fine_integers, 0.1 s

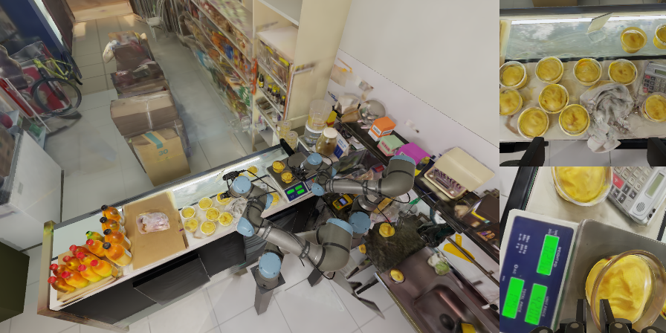R 472 -133 180, 32 16 -94, 88 33 35, 15. L 373 364 425, 48 1 -88, 1 -100 -1, 88. Camera -321 567 1529, 58 -26 -77, -41 -91 0
47194,-13259,18019,16575,24187,4723,1515,37312,36378,42454,-30347,-87,-7745,8759

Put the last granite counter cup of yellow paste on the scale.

46909,-13406,18925,16578,24182,4731,1510,37313,36379,42456,-30347,-87,-7745,8760
